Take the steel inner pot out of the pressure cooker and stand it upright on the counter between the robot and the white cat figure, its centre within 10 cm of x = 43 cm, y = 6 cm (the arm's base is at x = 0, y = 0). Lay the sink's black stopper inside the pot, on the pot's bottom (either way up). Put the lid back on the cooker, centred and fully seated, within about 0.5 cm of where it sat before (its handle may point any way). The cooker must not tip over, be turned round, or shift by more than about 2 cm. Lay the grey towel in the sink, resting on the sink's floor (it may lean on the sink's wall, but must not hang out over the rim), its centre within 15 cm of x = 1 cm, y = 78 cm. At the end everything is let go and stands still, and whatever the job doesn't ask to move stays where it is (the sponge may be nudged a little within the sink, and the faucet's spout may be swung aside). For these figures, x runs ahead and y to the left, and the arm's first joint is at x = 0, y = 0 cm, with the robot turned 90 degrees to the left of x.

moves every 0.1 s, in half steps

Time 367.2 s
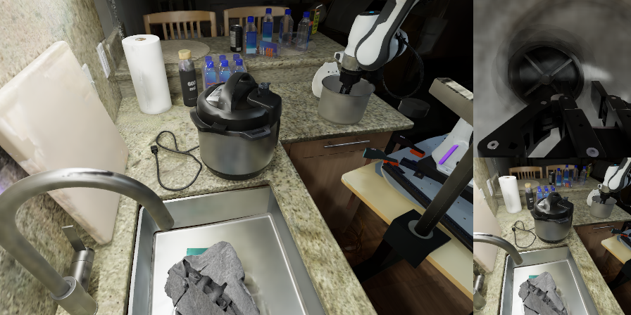C540 R606629485503600507450507414022e642472426

R508382490
R509358488
R513338487497500497540
R515328484498500499540
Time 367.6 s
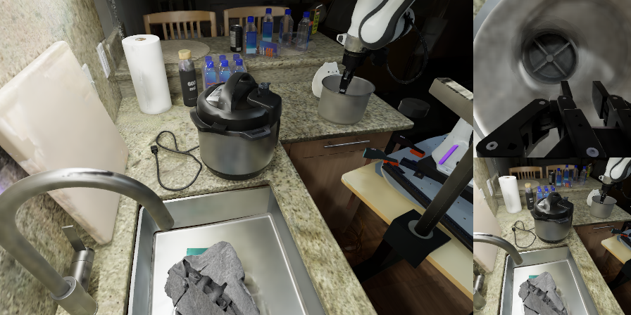C540 R605612486503600506450507414029e652466415

R517330484498498499540
R517336484498498499540
R515364486497500497540
R512390489497500497533
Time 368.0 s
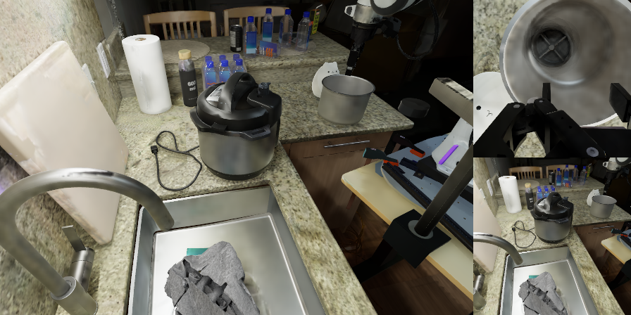C540 R606590485502600507451507413064e664462400

R508430492497500497524
R507460494497500497516
R507480494497500495507
R507488496497500495500
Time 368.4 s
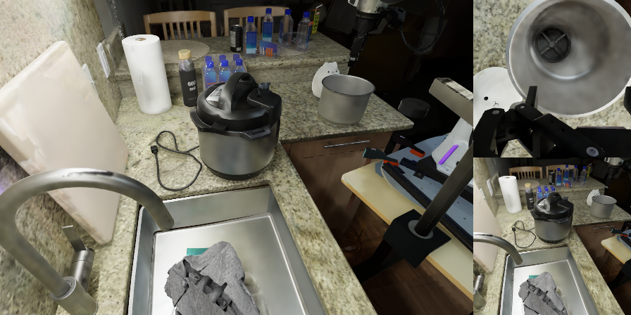C540 R606585484502600507451507413084e668462395

R505490497497500495500
R506490499497500495500
R504488501
R502490501
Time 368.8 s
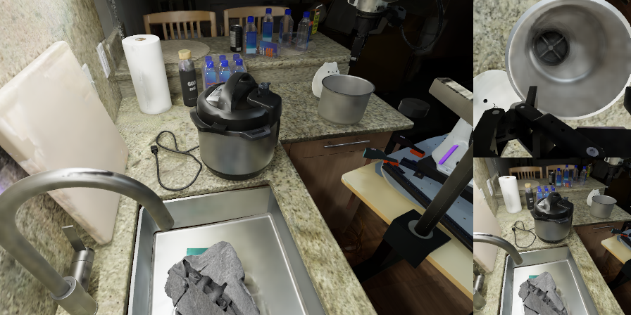C540 R607584483503600506451507413084e667462395

R502492501
hold
hold
hold
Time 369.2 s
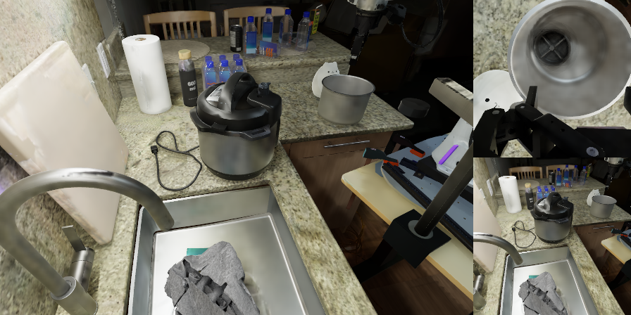C540 R607583484504600506451507413084e667462395

hold
hold
hold
hold
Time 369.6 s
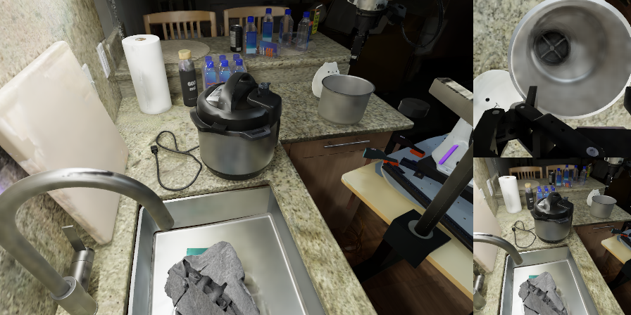C540 R607583484504600506451507413084e667462395

hold
hold
hold
hold
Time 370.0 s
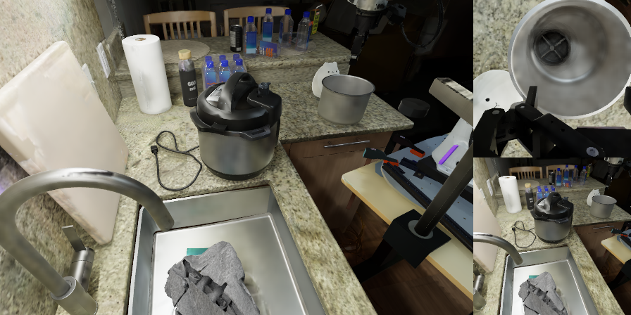C540 R607583484504600506451507413084e667462395

hold
hold
hold
hold
